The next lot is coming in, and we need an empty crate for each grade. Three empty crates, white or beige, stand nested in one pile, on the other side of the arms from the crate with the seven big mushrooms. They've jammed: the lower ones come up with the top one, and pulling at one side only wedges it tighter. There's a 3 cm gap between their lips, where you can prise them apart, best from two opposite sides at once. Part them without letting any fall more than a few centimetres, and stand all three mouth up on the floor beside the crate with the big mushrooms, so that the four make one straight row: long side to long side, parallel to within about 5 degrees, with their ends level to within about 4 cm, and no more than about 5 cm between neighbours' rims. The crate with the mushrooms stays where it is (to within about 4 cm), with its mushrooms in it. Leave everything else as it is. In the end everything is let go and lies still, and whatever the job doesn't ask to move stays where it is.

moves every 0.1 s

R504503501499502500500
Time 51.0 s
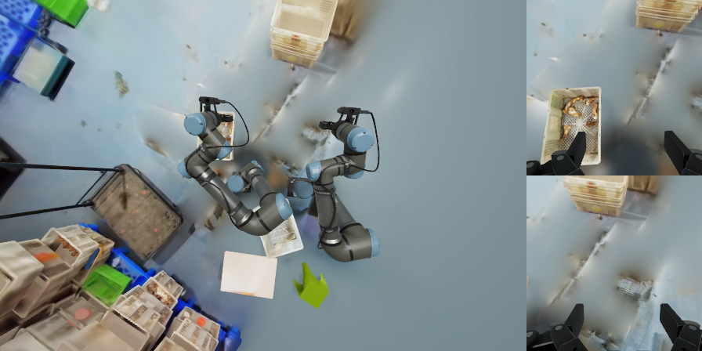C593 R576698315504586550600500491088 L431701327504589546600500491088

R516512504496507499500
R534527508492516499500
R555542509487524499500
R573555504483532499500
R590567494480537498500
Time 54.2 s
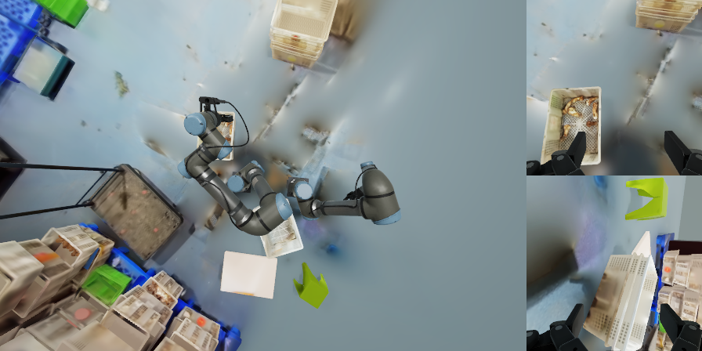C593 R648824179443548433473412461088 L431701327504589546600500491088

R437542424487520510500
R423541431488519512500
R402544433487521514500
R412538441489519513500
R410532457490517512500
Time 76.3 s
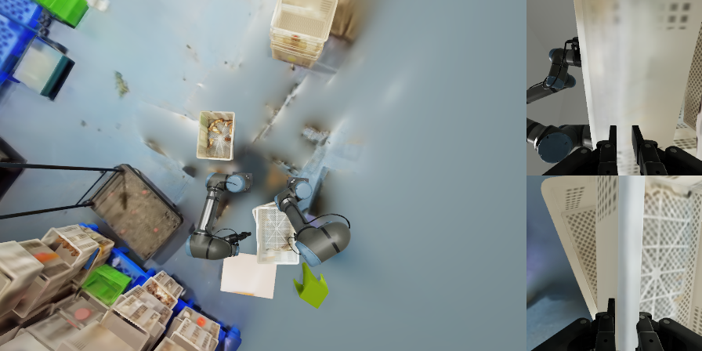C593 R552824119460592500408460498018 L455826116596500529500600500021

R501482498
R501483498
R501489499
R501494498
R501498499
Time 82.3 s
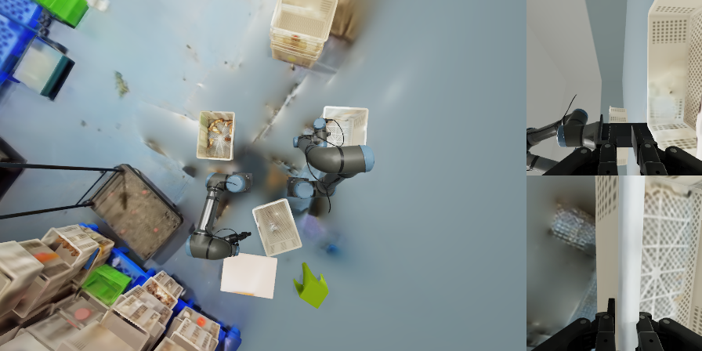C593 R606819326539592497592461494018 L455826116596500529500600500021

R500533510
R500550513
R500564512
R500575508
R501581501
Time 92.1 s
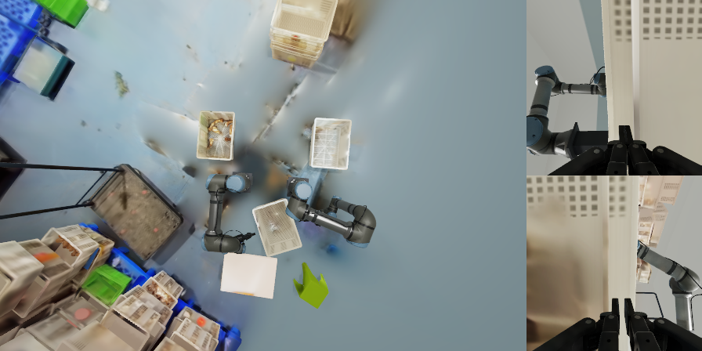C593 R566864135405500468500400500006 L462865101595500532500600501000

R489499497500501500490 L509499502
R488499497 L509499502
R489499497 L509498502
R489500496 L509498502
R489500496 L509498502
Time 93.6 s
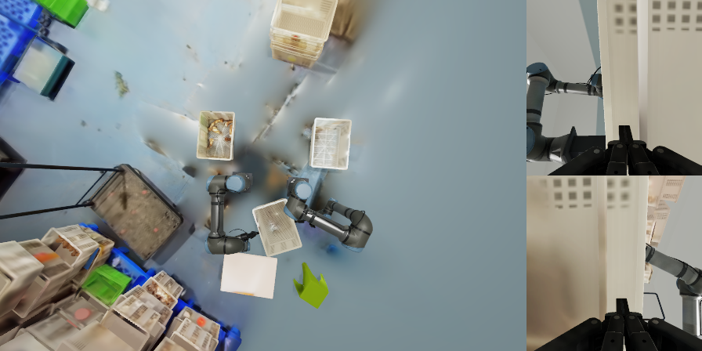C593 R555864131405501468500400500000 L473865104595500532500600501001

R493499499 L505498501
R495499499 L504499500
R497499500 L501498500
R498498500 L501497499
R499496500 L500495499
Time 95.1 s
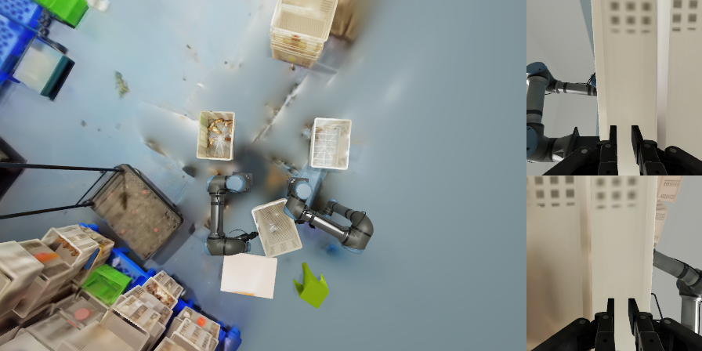C593 R553860130405500468500400500020 L474860104595500532500600500020

R500495500 L500494500
R500496500 L500496499
R500497500 L500498499
hold
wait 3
R500493500 L500493500
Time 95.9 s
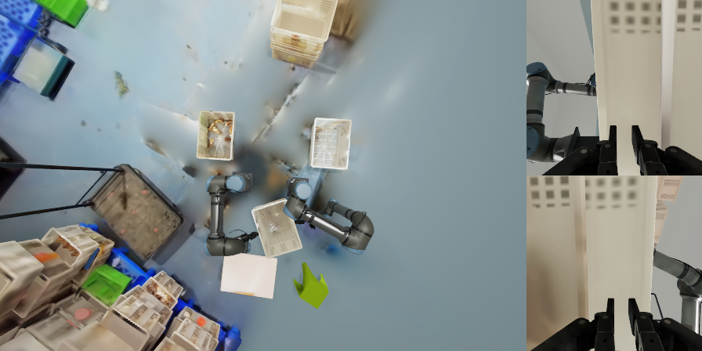C593 R553859130405500468500400500020 L474859104595500532500600500021

R500488500 L500487500
R500483500 L500482500
R500484500 L500483499
R499483500 L500483499
R499484500 L500483499
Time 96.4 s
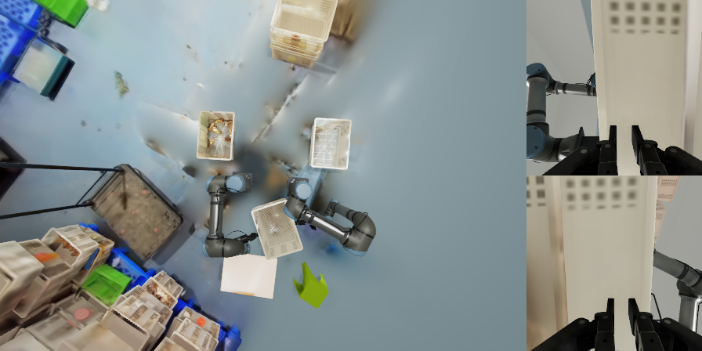C593 R553852130405500468500400500020 L474852104595500532500600500021

R500483500 L500482500
R500484500 L500483500
R500483500 L500483500
R500484500 L500483499
R500483500 L500482499
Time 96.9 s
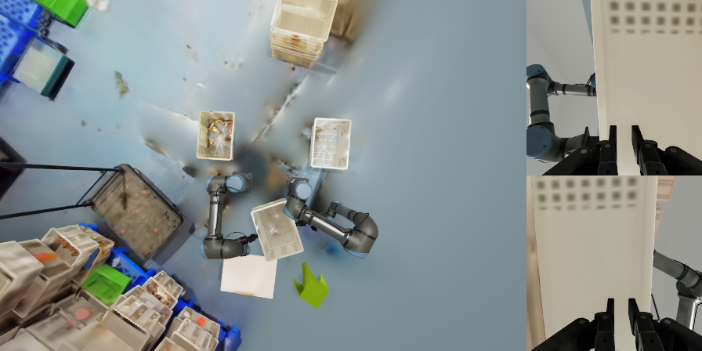C593 R553844130405500468500400500020 L474845104595500532500600500021

R500483500 L500482499
R500483500 L500483500
R499484500 L500483500
R499484500 L500483500
R499483500 L500482500
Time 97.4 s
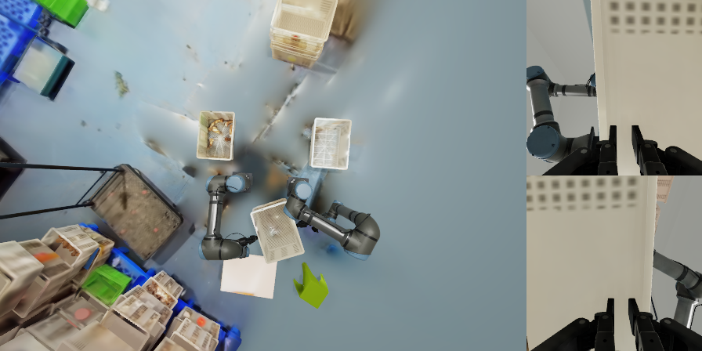C593 R553837130405500468500400500020 L474837104595500532500600500021

R500489500 L500489500
R500489500 L500489500
R500488500 L500488499
R499488503500498500500 L501487497500498500500
R498493505500497500500 L502491495500497500500
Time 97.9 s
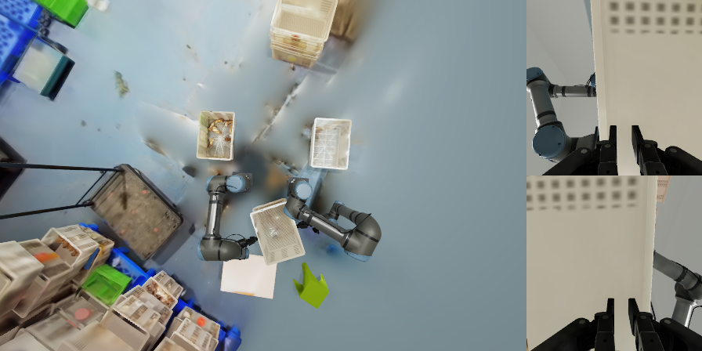C593 R553831131406500467500400500020 L474832104594500533500600500021

R496498510500493500500 L504497491500493500500
R495500512500491500500 L505500489500491500500
R494501514500489500500 L506502486500489500500
R495501511500491500500 L505501489500491500500
R494502511500491500500 L506503489501491500500
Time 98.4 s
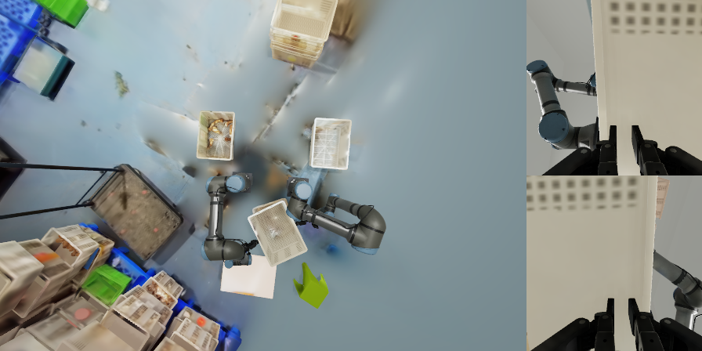C593 R551831136411501454499400500020 L476831098589500545500600500021

R493503512500491500500 L507503489501491500500
R491503514500490501500 L508504487500490500500
R493503512500492501500 L506504490500491500500
R494505509500493501500 L505506492500493500500
R495507506500495500500 L504508494501495500500
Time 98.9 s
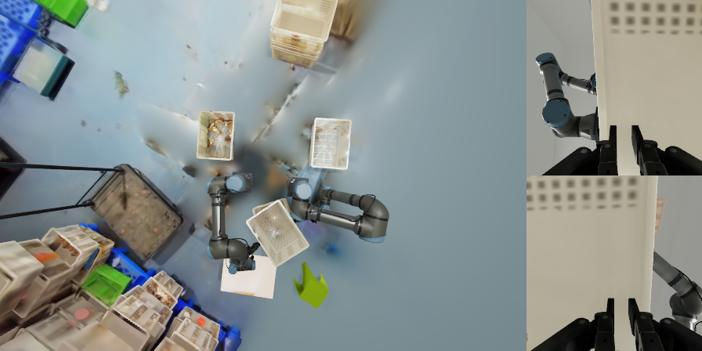C593 R548833141418500443500400500020 L479833094583500556500600500021

R496508503500497500500 L503509497500497500500
R498509502 L501510499
R500509501 L499509501
R501509501 L499509500
R504506503 L496506497
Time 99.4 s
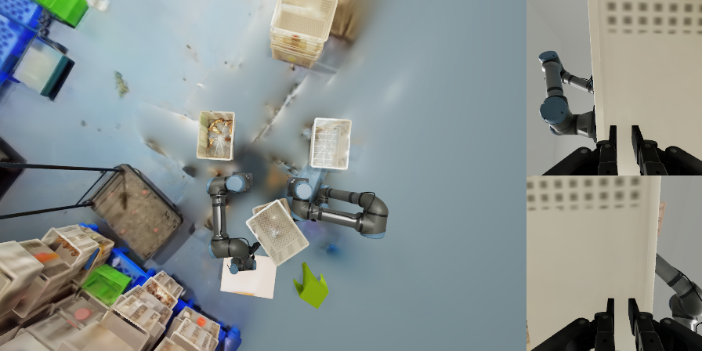C593 R548836142419500442500400500020 L480836093581500558500600500021

R507504505 L492505495
R511501508 L488501493
R513500509 L486500492
R513499509 L487499492
R513500506500501500500 L489497493497500505500
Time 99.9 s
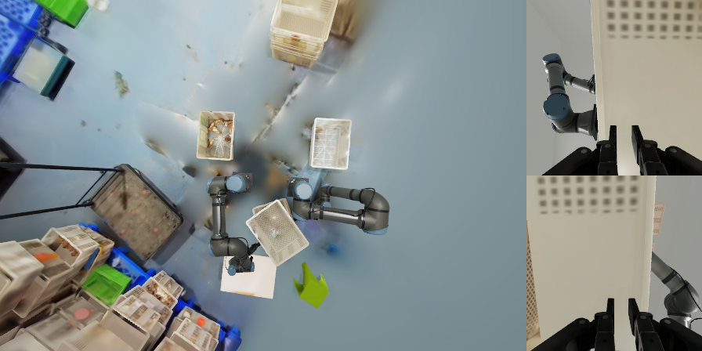C593 R552836145419500442500400500020 L475837090581501558500600499021

R515500504500503500500 L491494495494500509500
R514500502500503499500 L493492496494500510500
R514499502500504499500 L493491495493500510500
R514499501500504500500 L493491495492500512500
R511499501500503500500 L494492496493500510500
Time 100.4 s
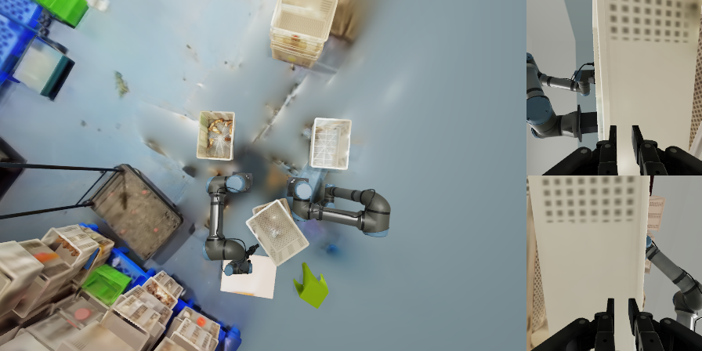C593 R559836146416500446500400500020 L472833088580520557483598488021

R510498500500503500500 L496492497493500510500
R511497499499504499500 L496493497492500511500
R515495497499505500509 L496490498489500515500
R513494497500505500509 L498490498489500515500
R512493496500505500518 L500491500489500515500
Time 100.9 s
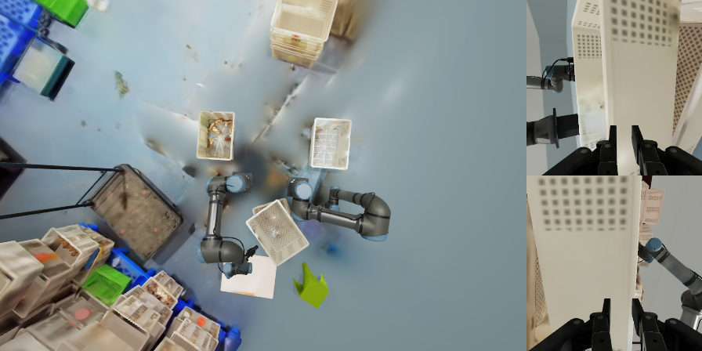C593 R564833145413499451501400500029 L470830087573543552465590475021

R511493495500505499510 L500492500490500515500
R509492494500505499518 L501492501490500515509
R508491493500505500510 L502492501490500515509
R507490493500505500518 L504492502489500515518
R507490492500504500510 L504493502490500514510
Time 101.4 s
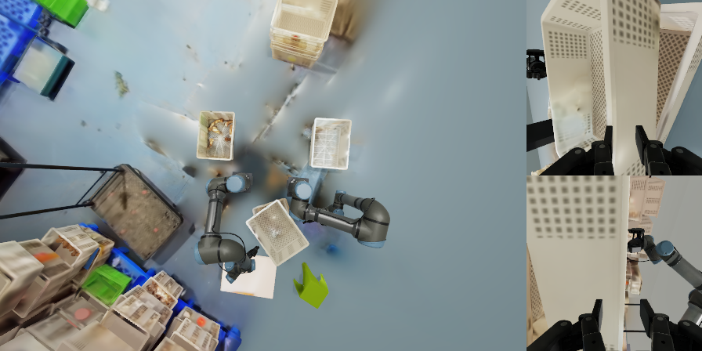C593 R568829142409500458500400500052 L471827087560567543445574461034

R505492495500503499509 L503495502493500510509
R504493495500503500500 L503496502494500508510
R503493495 L503496502494500508509
R503492495500503500500 L504495502494500509509
R503494496 L503496501496500507500
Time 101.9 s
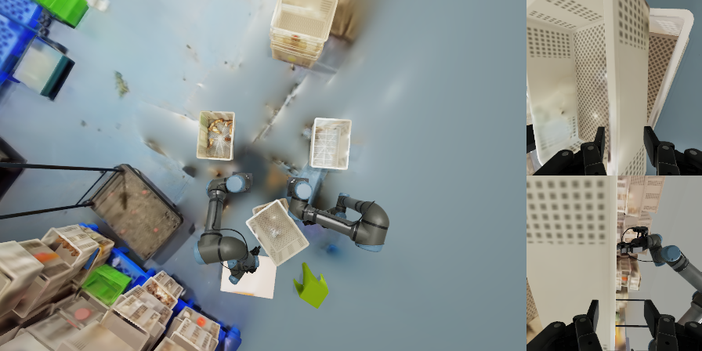C593 R569826140408500462501400500057 L473825088550579536436562454048

R502495497500502499500 L503497501496500505509
R502495496500502500500 L502497502496500505509
R502494496 L503497502496500506509
R502495496500502500500 L503497502496500505500
R501496497 L503498501496500504500
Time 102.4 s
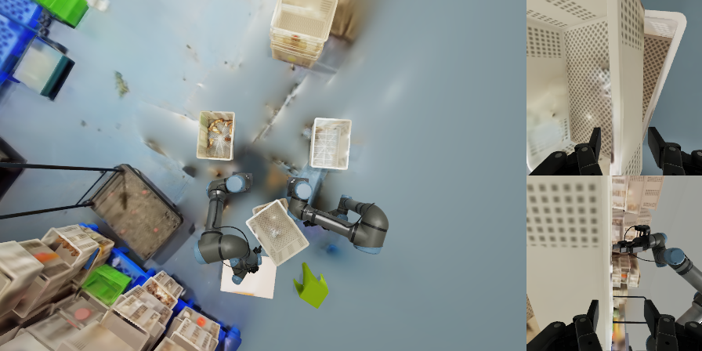C593 R570823139407500464500400500057 L474824089543585531431553451057

R501496497 L502498501497500504500
R501497498500501500500 L501498500498500503500
R501498498 L501498501498500503500
R501498498 L501499501498500502500
R501497498500501499500 L502499501498500503500
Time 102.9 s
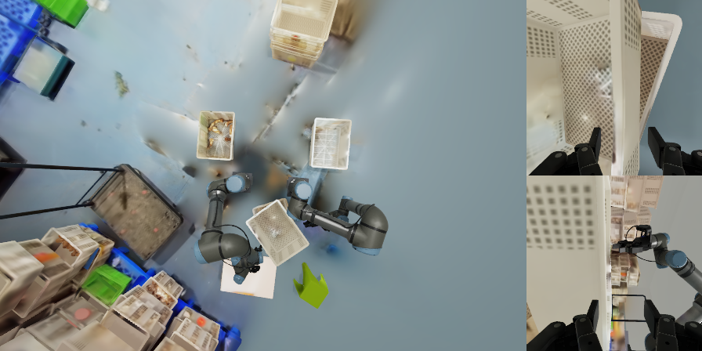C593 R570822138406500465501400500057 L474823090539588528429548449057

R501497498 L501499500
R501498498499501500500 L501498500498500502500
R501498499 L501498500498500502500
R501498499500501500500 L502498501498500503500
R500499499 L502499501
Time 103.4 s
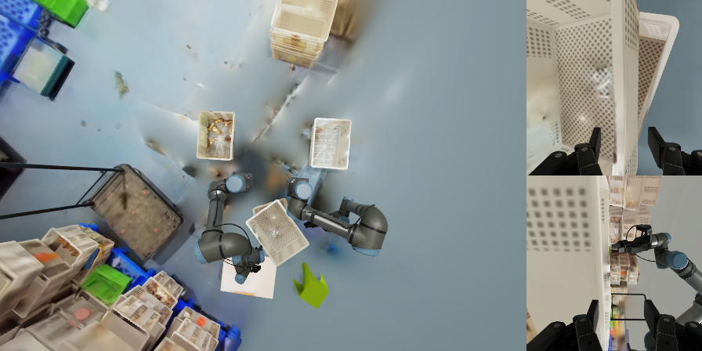C593 R571820137406500466500400500057 L475822090536589526427545448057

R500498498 L501499501499500502500
R500498498499501500500 L501499500498500502500
R501498498 L501498500498500502500
R501498499 L501498500498500502500
R500498499500501500500 L501499501
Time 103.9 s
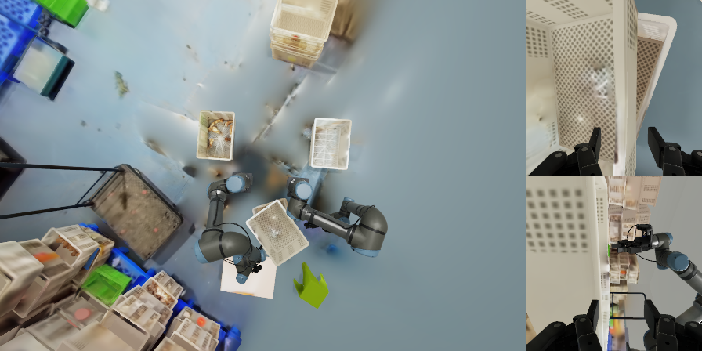C593 R571819137406499467500400500057 L475822090534591524426541447057

R501498499 L501499501499500502500
hold
hold
hold
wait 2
L507518503
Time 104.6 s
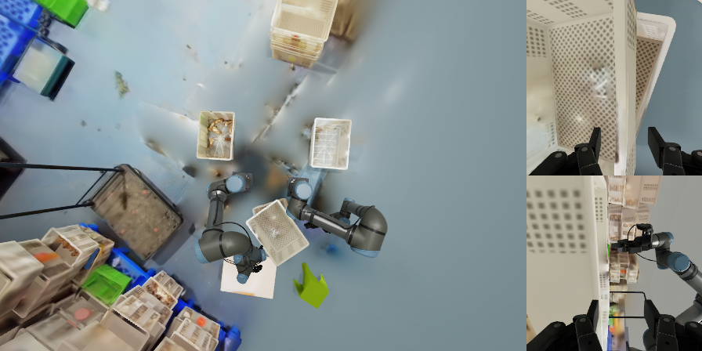C593 R571819137405499468500400500057 L476822090532592524426540447057

L518551511
L523565516
L515544513
L505514504
L500502501
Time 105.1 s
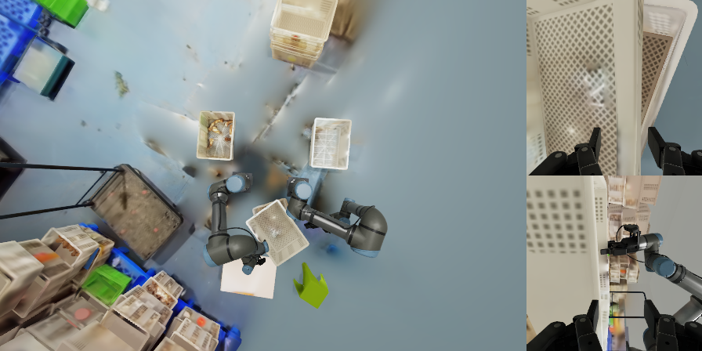C593 R571819137405500468500400500057 L482839094532592523426540446057

L499501500
hold
L499501500500500500460
L500501500500500500460
L500501500500500500460
L500501500500500500460
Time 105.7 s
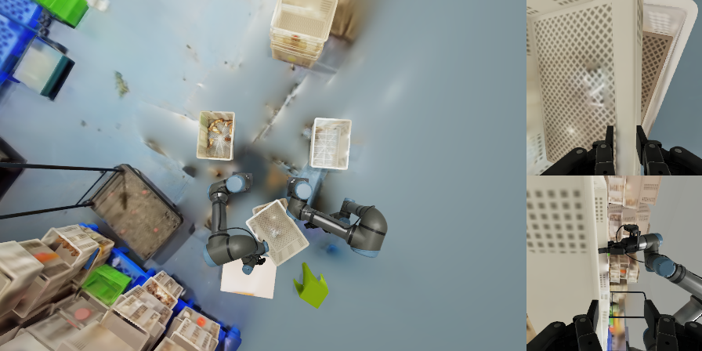C593 R571819137405500468500400500057 L482839095532592523426540447023

L500500500500500500473
L500500500500500500482
L500500500500500500482
L500500500500500500482
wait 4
L500495500
L500490500
L500484500
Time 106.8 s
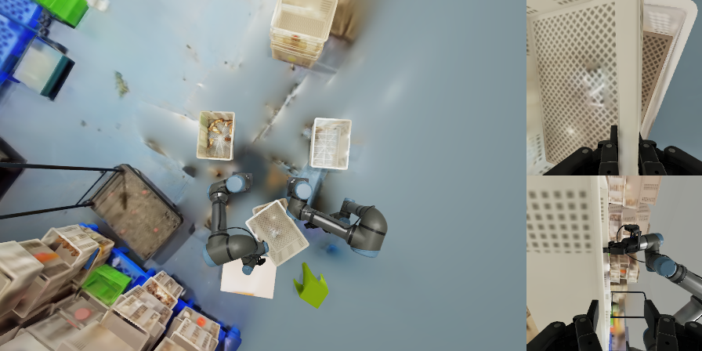C593 R571819137405500468500400500057 L482837095532592524425540447018

L500482500
L500481500
L500482500
L501482499
L501488500
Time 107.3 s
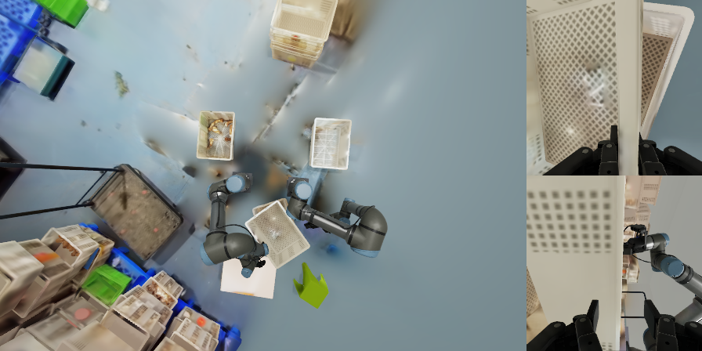C593 R571819137405500468500400500057 L482830095532592524425540447018

L500493500
L500498499
L501498499
L501498499
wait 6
L497500499
L486499497500503500490
L470498493500506500490
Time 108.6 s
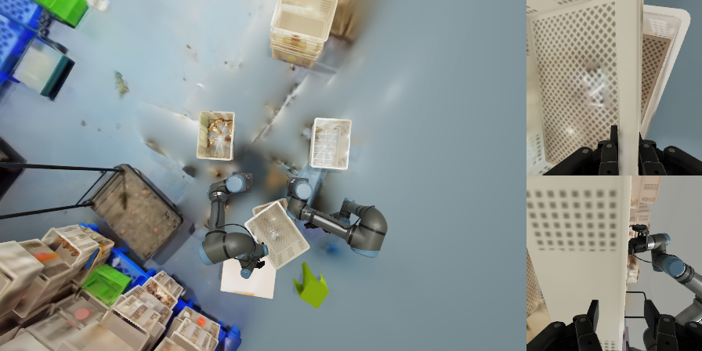C593 R571819137405500468500400500057 L479829094533592523425540448018

L451497490500510500490
L436497489500513500490
L420496491500516500490
L407495495500518500490
L395494500500520500490
